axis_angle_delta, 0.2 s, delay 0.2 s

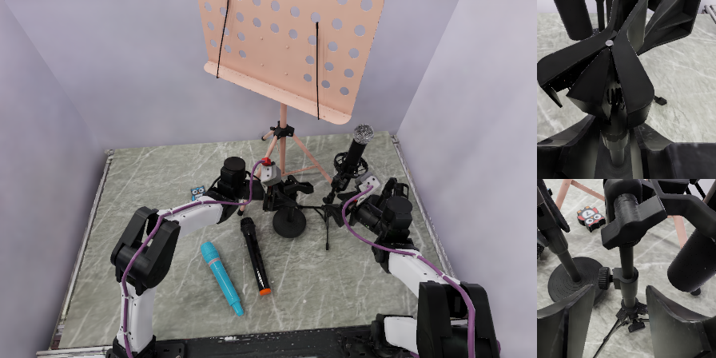R 354 -227 163, 78 60 -15, 61 -79 -4, 49. L 371 -109 163, -5 -99 -11, -100 5 2, 25. Camera -84 -25 924, 57 -2 -82, -6 -100 -2

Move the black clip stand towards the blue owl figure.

right position: -0.7 -1.1 2.3; rotation: 0.01 -1.00 -0.07 4.3; gripper: 5.0
left position: -0.2 0.5 5.0; rotation: -0.54 -0.83 0.13 4.5; gripper: 0.0
